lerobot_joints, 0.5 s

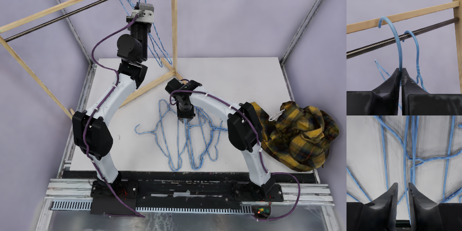R joints 45 125 107 -63 9 42, 312 2 80, 22 1 -97, 5 -100 1, 17. L joints -22 102 97 39 -18 29, 524 170 518, 86 -1 51, 14 -96 -25, 4. Camera -160 16 962, 49 4 -87, 3 -100 -3
{"right_j1.pos": 44.6, "right_j2.pos": 124.9, "right_j3.pos": 107.3, "right_j4.pos": -63.1, "right_j5.pos": 9.3, "right_j6.pos": 41.5, "right_grip.pos": 20, "left_j1.pos": -22.4, "left_j2.pos": 102.5, "left_j3.pos": 96.7, "left_j4.pos": 38.8, "left_j5.pos": -18.2, "left_j6.pos": 29.0, "left_grip.pos": 4}

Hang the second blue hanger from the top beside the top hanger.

{"right_j1.pos": 44.3, "right_j2.pos": 125.2, "right_j3.pos": 106.4, "right_j4.pos": -61.4, "right_j5.pos": 9.1, "right_j6.pos": 41.2, "right_grip.pos": 20, "left_j1.pos": -20.4, "left_j2.pos": 105.6, "left_j3.pos": 99.5, "left_j4.pos": 36.2, "left_j5.pos": -16.0, "left_j6.pos": 27.2, "left_grip.pos": 0}
